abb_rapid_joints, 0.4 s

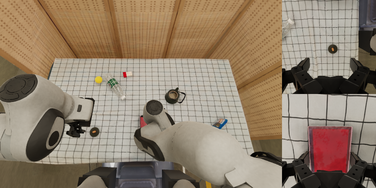R joints 25 13 2 -150 -2 163 71, 380 -53 24, 0 0 -100, -100 -6 0, 80. L joints -1 -41 -1 -153 -1 112 44, 327 238 304, -1 -1 -100, -100 1 1, 85. Camera 230 -1 862, 38 1 -93, 4 -100 0
T_ROB_R: MoveAbsJ [24.9,13.3,2.3,-150.2,-2.1,163.3,70.6], vmax, fine, tool0;
T_ROB_R: g_MoveTo 79.5;
T_ROB_L: MoveAbsJ [-0.8,-41.0,-0.7,-153.3,-0.9,111.8,44.3], vmax, fine, tool0;
T_ROB_L: g_MoveTo 85.0;

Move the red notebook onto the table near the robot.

T_ROB_R: MoveAbsJ [25.1,14.8,2.0,-149.9,-2.7,164.6,71.1], vmax, fine, tool0;
T_ROB_R: g_MoveTo 68.0;
